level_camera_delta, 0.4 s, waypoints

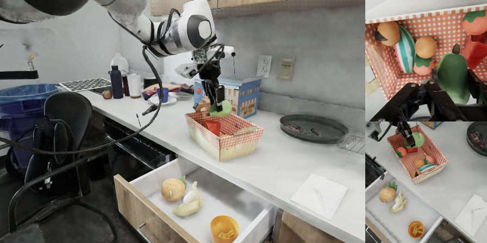R 119 239 759, 24 97 6, -30 1 95, 42. Camera 589, 0 36 93, 100 1 0

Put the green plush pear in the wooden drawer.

R430500324494482494460
